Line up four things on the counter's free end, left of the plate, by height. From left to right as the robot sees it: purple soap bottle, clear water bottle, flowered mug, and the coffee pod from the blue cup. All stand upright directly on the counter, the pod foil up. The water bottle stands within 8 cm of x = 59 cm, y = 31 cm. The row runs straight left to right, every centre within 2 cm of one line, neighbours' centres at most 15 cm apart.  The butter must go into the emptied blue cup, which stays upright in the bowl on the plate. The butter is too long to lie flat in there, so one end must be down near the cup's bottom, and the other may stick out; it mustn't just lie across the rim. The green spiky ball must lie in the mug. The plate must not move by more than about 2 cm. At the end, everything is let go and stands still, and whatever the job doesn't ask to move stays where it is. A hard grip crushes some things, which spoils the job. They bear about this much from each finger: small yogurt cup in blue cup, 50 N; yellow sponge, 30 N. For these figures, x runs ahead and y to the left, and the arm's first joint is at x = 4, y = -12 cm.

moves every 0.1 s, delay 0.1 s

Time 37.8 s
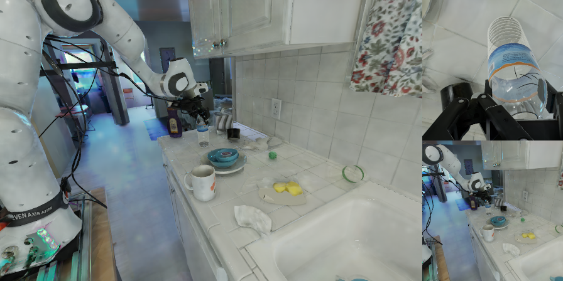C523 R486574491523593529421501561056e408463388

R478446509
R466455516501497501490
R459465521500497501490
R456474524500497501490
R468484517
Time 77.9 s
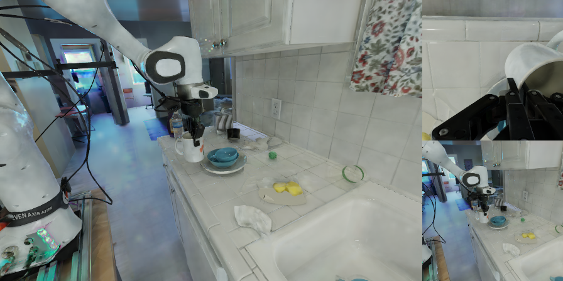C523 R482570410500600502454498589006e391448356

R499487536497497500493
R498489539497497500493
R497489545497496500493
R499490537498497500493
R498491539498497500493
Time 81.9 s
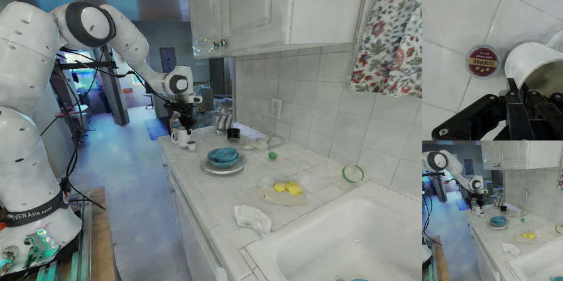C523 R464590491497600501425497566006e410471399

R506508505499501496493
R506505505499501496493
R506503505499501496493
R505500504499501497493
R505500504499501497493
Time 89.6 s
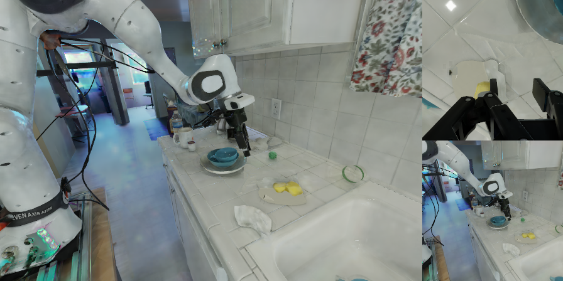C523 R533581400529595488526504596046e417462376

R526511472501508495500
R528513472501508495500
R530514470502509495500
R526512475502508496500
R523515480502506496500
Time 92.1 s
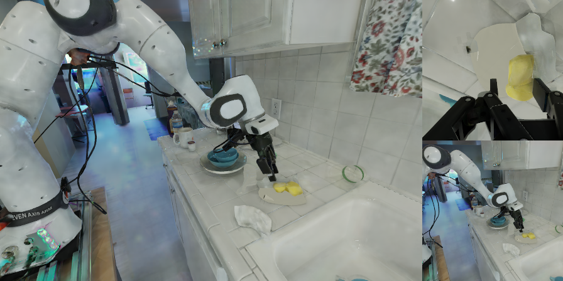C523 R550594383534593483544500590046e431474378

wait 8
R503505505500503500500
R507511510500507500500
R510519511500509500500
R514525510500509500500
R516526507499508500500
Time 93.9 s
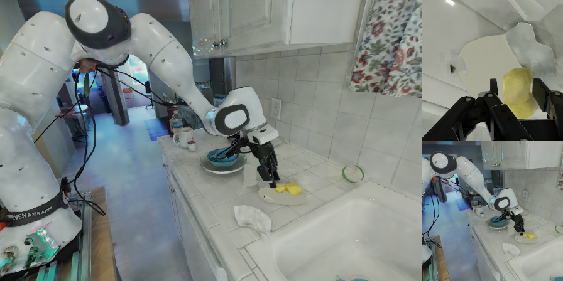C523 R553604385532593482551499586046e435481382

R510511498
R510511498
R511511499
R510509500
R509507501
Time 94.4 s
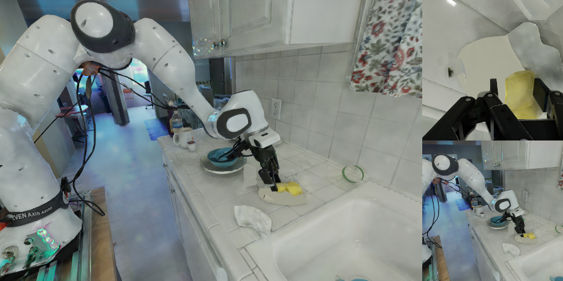C523 R554607384532593481551500586046e437483383

R508505502
R508504502
R508503502
R506503501
R504503501
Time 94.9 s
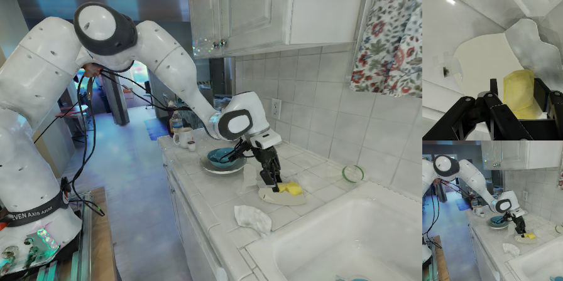C523 R555607385533593480552500585046e437484383

R501502501
hold
R498500501
R498500501
R498500500
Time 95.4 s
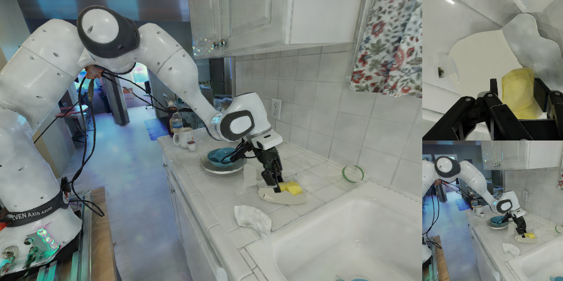C523 R556608385532593480553500585046e438486383

R498500500
R498500500
R498499500
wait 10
R498499499500500500482
R498499499500500500482
R498499499500500500485
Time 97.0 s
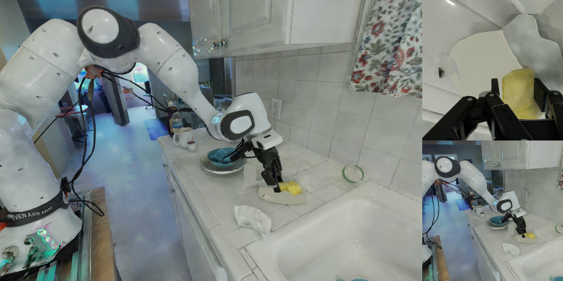C523 R556608385532593480553500585033e438486383

R499499499500500500495
R499500499
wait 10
R501493500
R501485500
R499474501501500501500
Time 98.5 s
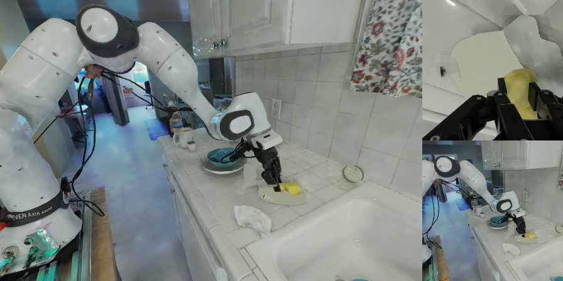C523 R556607385532593480553500585028e437484383

R497465501
R488458506503500505500
R479454511505500507500
R465453521508500511500
R455454530511501513500
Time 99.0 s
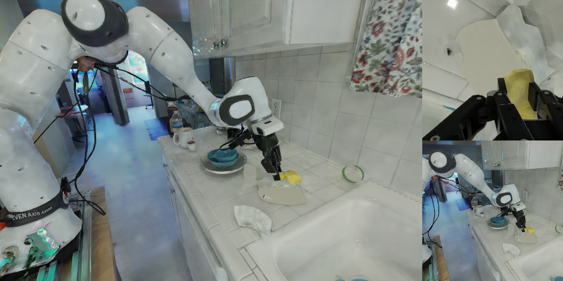C523 R553594387528594483553500585028e433477380

R452460533512501514500
R454466533513501513500
R457472531513501513500
R460477530513501513500
R462479530513502513500
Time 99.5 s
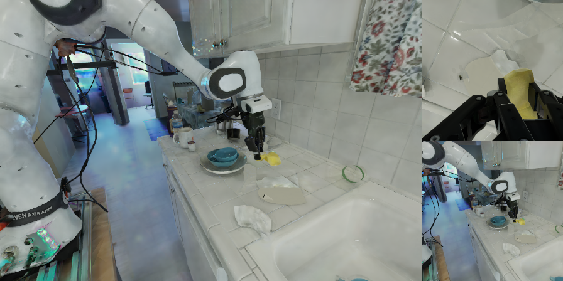C523 R537580399512599494555498584028e424466375

R464479531513502512500
R465480532513502512500
R465480534513502512500
R465480535513502513500
R466481536513502512500
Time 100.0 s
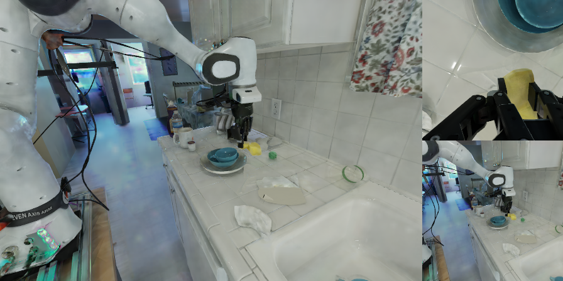C523 R523573409498600506557497582028e419462372

R467482538513502512500
R468483539513502512500
R469489541513502512500
R472493543513502511500
R476497541512503510500
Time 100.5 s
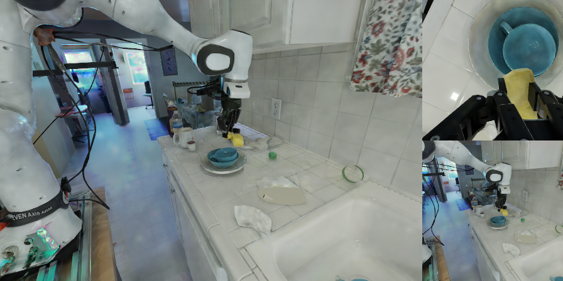C523 R510567422484597518558495581028e416459371

R483499533509502508500
R490506527508502506500
R495512522507503505500
R498516520507503505500
R500517518506503504500
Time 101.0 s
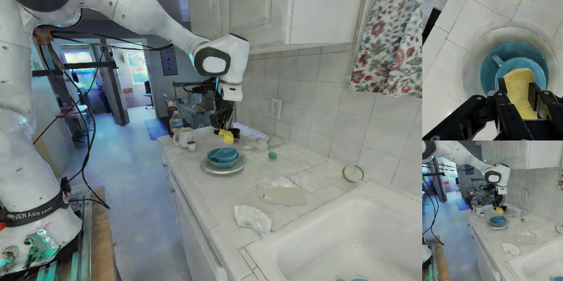C523 R504568431477594524559494581028e416460372

R503516517506502504500
R505514516505502503500
R506513516505502502500
R507512516505502502500
R508511516506502502500
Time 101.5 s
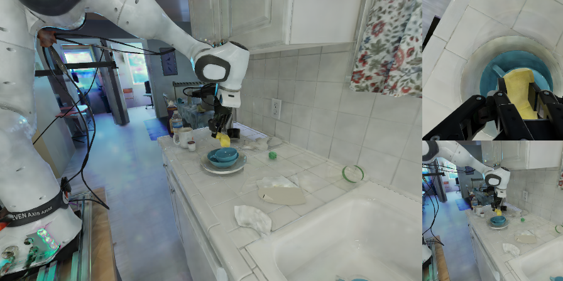C523 R501572433474593525559495580028e418461373

R509510516506503501500
R511508514505503501500
R512506512505503500500
R512505511504502500500
R512504511504502500500
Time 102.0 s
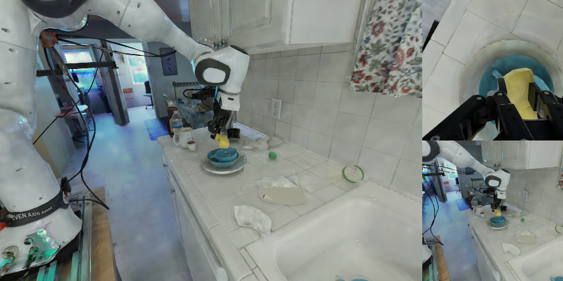C523 R500574434472593526560495580028e419462374

R512504511504502500500
R512504511504502500500
R512504509504502500500
R510504506
R506503504
R503501502
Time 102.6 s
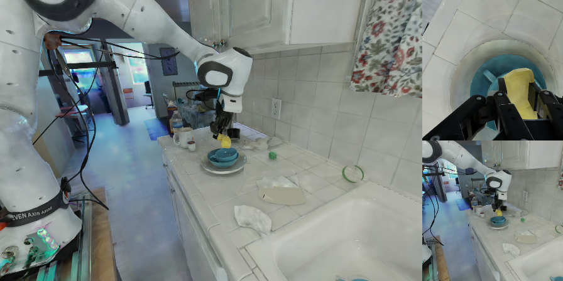C523 R504575437473591530561492579028e421463374

hold
R498498501
R498498500
R497498499
R498498498
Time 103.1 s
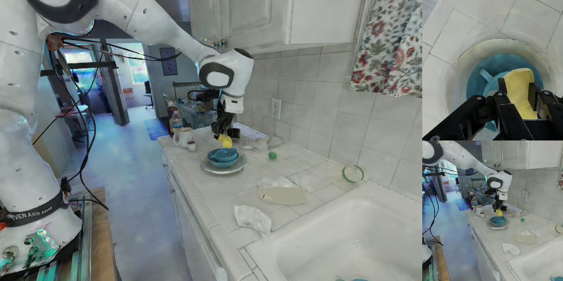C523 R504575438473591531561492579028e421464375

R498498498
R498498498
R498498498
R498498498
R498498498
R497499498
R497500498
R497500498
R497501498
R498501499
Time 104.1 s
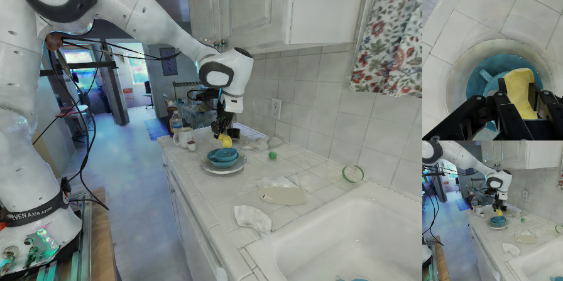C523 R504575437473591531561492579028e421464374

hold
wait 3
R498511503
R496522505
R496522506
R499527507
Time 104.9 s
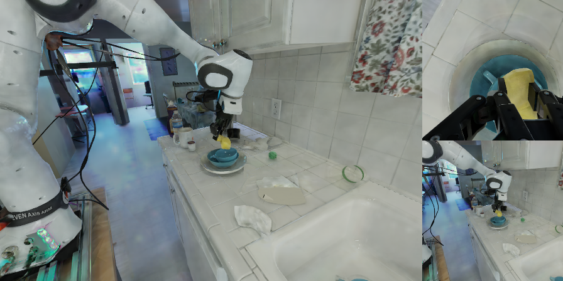C523 R502578437472591530562493579028e421464375

R502529508
R504530508
R505527508
R505524508
R506520507
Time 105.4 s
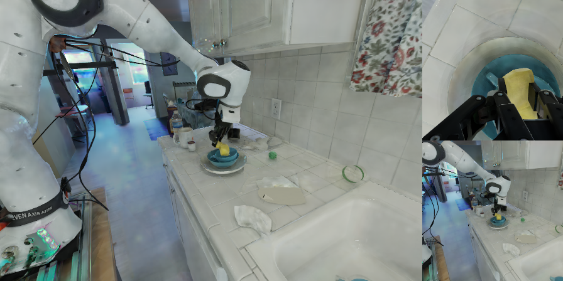C523 R501585437472591529562494578028e423466376

R506518507
R507516507
R507516507
R507516507
R507515507
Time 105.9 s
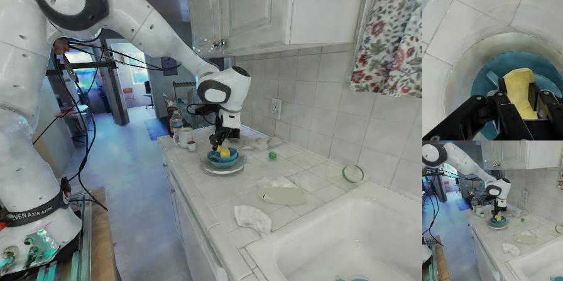C523 R501589437472592529562494578028e424467377

R507512507
R507509508
R507507508
R507506508
R506506507
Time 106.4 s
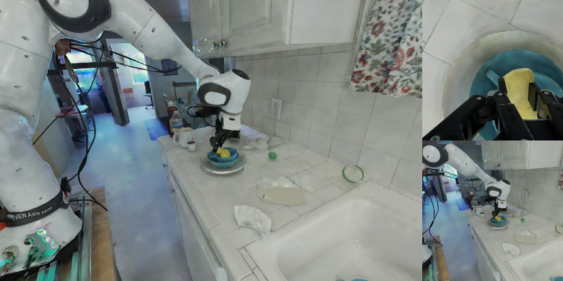C523 R502591437473591530562493578028e425468378

R505505505
R504503503
R503501501
hold
R500498499
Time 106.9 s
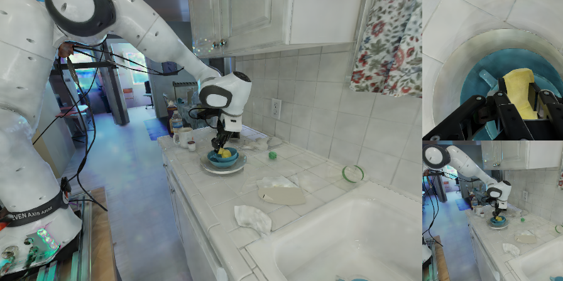C523 R503593439473591530561492579028e427470379

R499498499
R498499499
R498499499
R498499499
R498499499
R498499499
R498499499
R498499499
R498499499
R498499499
R498499499
R498499499
R498499499
R498499499
R499499499
hold
R499499499499500500532
R499499499499500500532
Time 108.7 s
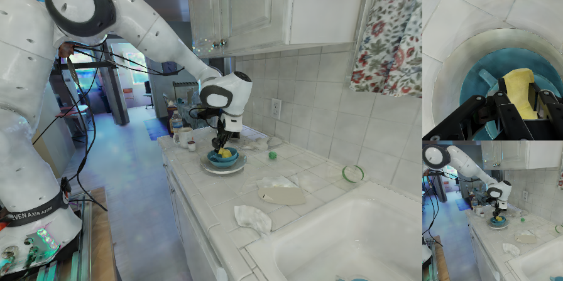C523 R503593439473591530561492579030e427470379

R499499499499500500529
R499499499499500499520
R499500499499500499511
hold
R499502499
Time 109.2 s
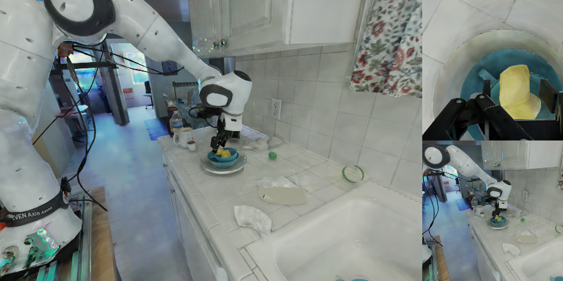C523 R503592439473591531561492579060e427470378

R500502499
hold
hold
R502501500
R502501500
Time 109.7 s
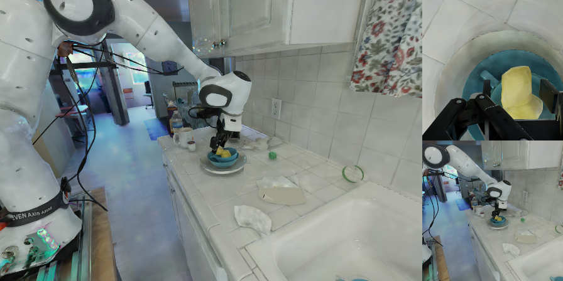C523 R503592439473591530561492579060e426469378

hold
R504492496
R506483493
R509470487500499500500
R510459482500498499500
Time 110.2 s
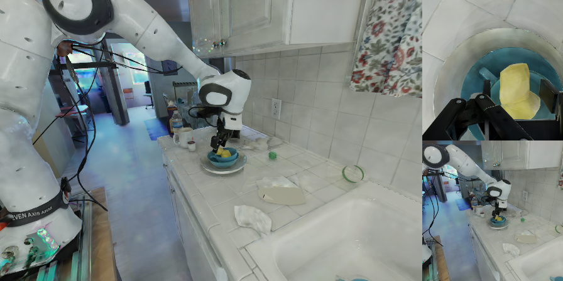C523 R504590438475592530561491579060e425468377

R510454468499493497500
R510452457499489494500
R509468450498485492500
R506485447499484491500
R503500450499484492500
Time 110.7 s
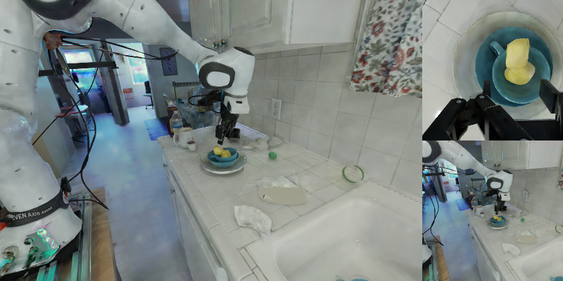C523 R510575424481595524550488586060e420462372

R505515456499484491500
R510525461498483490500
R510527468498485491500
R517531475498484490500
R524534480498483489500
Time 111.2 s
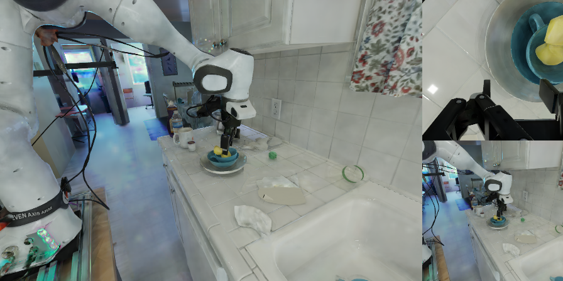C523 R512582410489598519533486593060e419461369

R525531485498485490500
R533531494498484490500
R539529503498483489500
R538524507498485491500
R542518516498484491500
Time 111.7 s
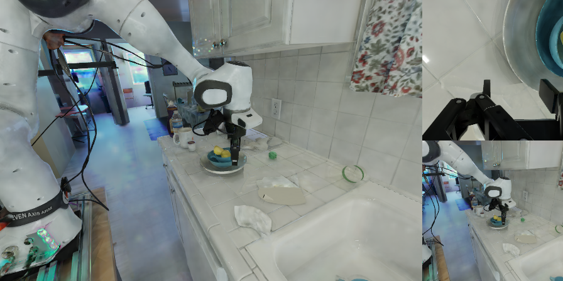C523 R521591407500599515513485598060e423464371

R547514522498483490500
R543511521498485491500
R545509525498485490500
R546508528498484490500
R542507526498485491500
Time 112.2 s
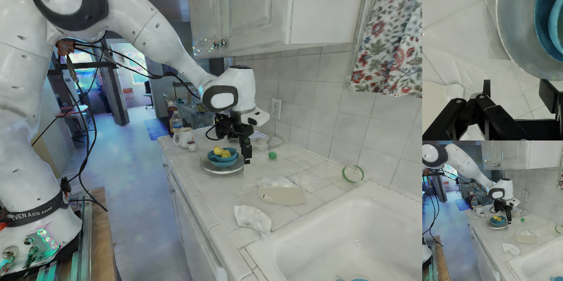C523 R533592415510599513494487599060e428469375

R543506529498485490500
R545506531497484490500
R544506530497485490500
R545505533497485491500
R545506533497486491500
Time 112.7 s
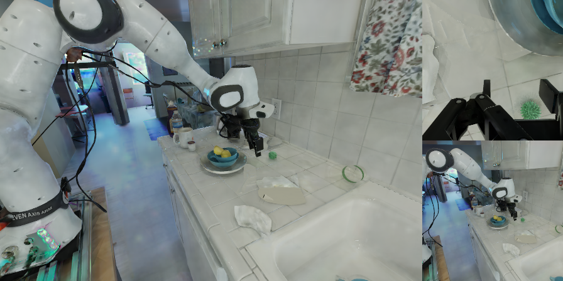C523 R545590425520597513475492597060e432476379

R544506532498486491500
R538507526498489493500
R534510522498491495500
R531512518499493496500
R528513516499494497500
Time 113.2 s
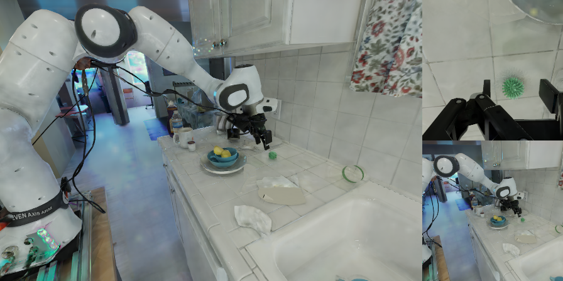C523 R555589435528595514464497593060e436482383

R525513514499494497500
R522513511499495498500
R519512510499495498500
R517511509499496499500
R516511508499496499500
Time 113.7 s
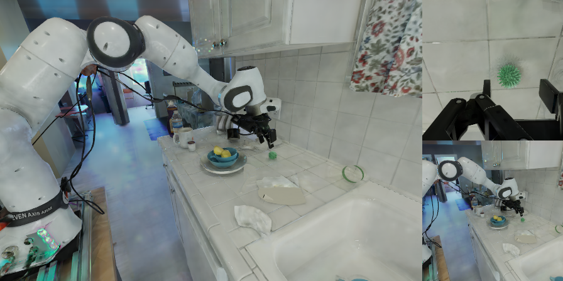C523 R560590439530594515460499591060e439488384

R516511508499496499500
R514511507499496500500
R511511504499497500500
R509511502
R507511501
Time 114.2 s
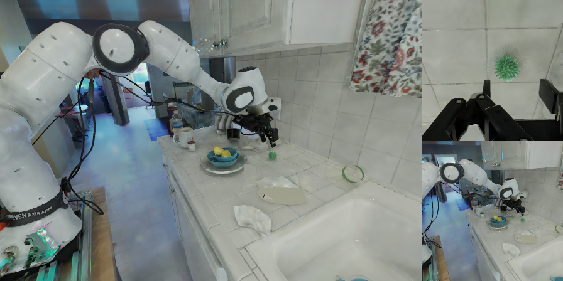C523 R562591441532593515458500591060e440491385

R506510500
R506510500
R505509499
R505506499
R504502498
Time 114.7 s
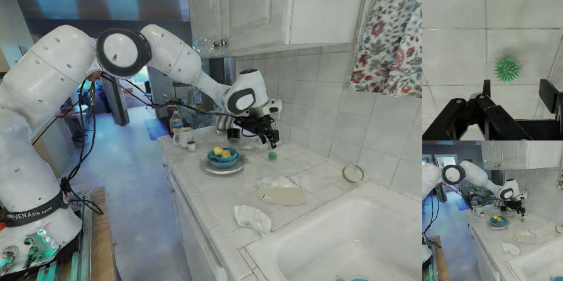C523 R563593441531594515456500590060e441493386

R502499499
R500498500
R498498501
R497499501
R497500501
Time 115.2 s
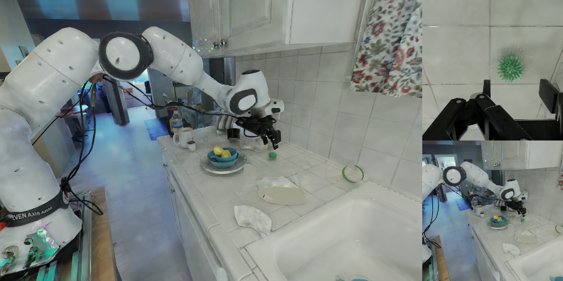C523 R564593441531594515456500590060e442494386

R497500500
R498499499
R498499499
R498499499
R498499499
R498499499
R498499499
R498499499
R498499499
R497499499
R498499499
R498499499
hold
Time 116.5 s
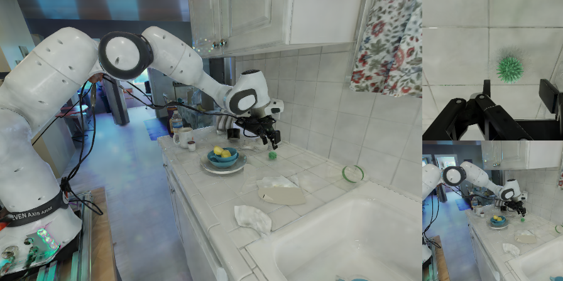C523 R564593441531594515456500590060e442494385

hold
hold
hold
hold
hold
